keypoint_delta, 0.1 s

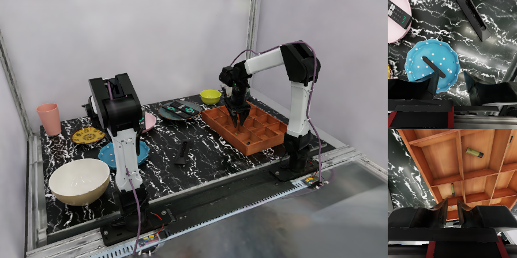R 188 629 1123, -4 97 23, 94 -4 33, 23. L -230 623 923, 49 71 52, 74 -2 -67, 65. Camera 705, 0 51 86, 100 0 0

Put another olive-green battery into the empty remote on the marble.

R503504504481496504489499511 L500500500503500497497500503
